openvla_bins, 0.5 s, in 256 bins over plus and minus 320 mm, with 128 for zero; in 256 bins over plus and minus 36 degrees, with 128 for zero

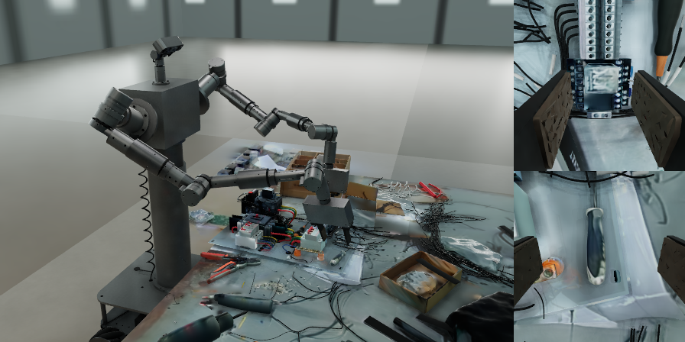R 266 225 1608, 30 80 51, 82 6 -57, 78. L 256 147 1814, -7 98 19, -91 -14 39, 39. Camera 865, 0 -94 -34

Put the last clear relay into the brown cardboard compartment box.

128 128 128 128 128 128 255 129 136 131 128 124 127 126
